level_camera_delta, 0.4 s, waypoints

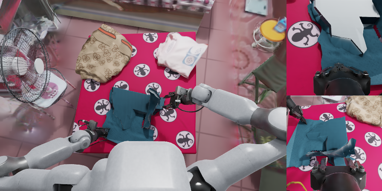R 111 1072 328, -52 84 13, 22 -1 98, 54. L -226 1247 203, 33 89 33, 90 -18 -40, 0. Camera 1277, 0 94 33, 100 0 0

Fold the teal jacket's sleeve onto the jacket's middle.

R444483507498499496496 L501503495499500500500
